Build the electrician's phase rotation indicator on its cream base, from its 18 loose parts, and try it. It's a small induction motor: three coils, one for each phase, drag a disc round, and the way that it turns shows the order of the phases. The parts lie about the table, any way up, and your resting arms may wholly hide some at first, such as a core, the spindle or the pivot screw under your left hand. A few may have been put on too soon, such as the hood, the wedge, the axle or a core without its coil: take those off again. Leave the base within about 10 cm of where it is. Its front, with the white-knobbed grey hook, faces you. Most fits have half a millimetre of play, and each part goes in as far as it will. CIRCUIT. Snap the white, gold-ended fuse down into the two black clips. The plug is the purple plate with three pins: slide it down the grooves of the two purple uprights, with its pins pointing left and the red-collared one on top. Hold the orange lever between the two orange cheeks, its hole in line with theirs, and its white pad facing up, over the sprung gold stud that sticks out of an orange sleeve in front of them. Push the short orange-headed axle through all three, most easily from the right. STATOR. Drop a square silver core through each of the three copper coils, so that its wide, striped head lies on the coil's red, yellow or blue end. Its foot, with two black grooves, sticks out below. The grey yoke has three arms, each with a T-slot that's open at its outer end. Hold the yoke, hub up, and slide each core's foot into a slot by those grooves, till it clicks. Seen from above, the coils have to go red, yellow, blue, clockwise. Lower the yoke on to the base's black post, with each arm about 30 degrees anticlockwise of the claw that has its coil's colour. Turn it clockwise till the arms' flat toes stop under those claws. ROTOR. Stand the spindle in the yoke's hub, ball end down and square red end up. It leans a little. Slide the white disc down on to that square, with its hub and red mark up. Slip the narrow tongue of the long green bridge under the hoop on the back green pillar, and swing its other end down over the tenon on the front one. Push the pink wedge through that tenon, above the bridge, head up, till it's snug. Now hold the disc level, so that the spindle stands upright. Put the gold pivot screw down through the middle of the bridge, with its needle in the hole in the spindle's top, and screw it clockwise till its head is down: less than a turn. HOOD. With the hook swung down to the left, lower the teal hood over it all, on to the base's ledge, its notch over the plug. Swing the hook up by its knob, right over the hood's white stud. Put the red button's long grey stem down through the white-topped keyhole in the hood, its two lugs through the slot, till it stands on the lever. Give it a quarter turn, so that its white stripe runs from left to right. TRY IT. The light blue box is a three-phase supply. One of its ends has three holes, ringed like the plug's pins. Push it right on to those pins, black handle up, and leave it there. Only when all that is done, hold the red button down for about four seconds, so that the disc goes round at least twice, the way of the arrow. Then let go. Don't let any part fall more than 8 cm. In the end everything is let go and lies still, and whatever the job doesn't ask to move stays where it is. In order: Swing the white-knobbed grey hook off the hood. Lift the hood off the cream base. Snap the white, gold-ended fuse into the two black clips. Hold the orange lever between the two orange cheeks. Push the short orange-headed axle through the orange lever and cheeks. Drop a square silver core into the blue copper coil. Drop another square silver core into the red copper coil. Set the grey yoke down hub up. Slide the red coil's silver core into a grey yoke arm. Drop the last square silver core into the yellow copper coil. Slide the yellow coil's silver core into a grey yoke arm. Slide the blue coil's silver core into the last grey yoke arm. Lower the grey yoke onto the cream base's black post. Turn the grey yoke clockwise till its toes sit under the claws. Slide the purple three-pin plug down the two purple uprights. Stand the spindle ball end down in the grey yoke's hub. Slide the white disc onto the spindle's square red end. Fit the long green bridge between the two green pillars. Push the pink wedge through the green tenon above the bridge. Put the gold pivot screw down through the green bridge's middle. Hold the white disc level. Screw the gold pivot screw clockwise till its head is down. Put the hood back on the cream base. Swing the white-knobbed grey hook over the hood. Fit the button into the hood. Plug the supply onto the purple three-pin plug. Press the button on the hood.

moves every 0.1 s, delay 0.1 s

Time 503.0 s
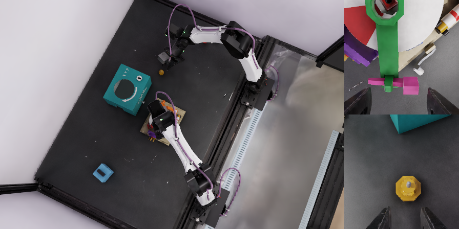C578 R494837381450572452431501572023 L496815295501600500595499531046

R498496502
R498496502
R498496502
R498496502
R498496502
R498497502
R498499502
R498499501
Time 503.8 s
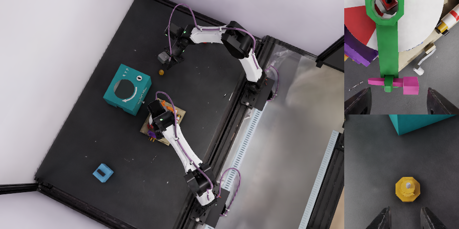C578 R493836381450572452431500572023 L496815295501600500595499531046

R499499501
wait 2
R495505498500501501517 L501503500
R491510495500501501517 L501506500
R491509495500501501511 L501506500
R491514492 L501506500
